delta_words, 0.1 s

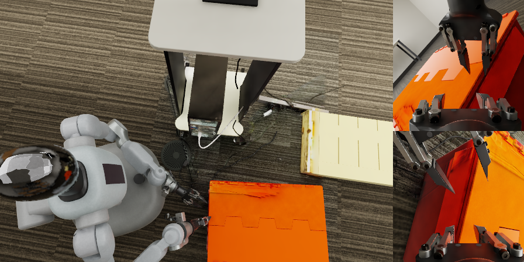R 63 1346 -145, 55 82 15, 79 -57 21, 31. L 38 1330 -74, 83 26 -49, -52 68 -52, 50. Camera 1655, 0 97 25, 100 0 0

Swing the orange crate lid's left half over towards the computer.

R right 2 near 1 tipaway 0 close 1 L right 0 tipaway 0 close 1
